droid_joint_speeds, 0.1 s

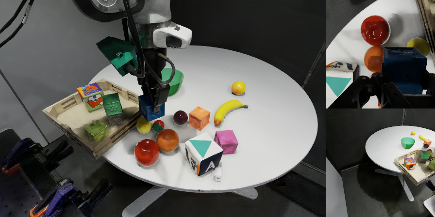R joints 6 10 -26 -135 7 141 -3, 472 -166 171, -4 3 -100, 36 93 1, 48. Camera 190 -448 487, 58 50 -65, 63 -77 -3

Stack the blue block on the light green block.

[0.12, -0.31, 0.06, -0.37, -0.23, 0.09, 0.08, 0.91]
